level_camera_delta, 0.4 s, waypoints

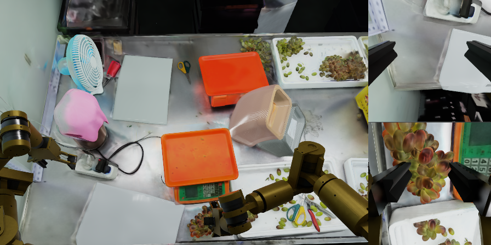R 132 1242 212, -11 97 23, -7 -24 97, 54. L -429 1102 367, -1 100 -1, 100 1 -4, 91. Camera 1335, 2 89 45, 100 -2 0

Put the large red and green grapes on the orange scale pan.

R500480496500499501500 L500500500
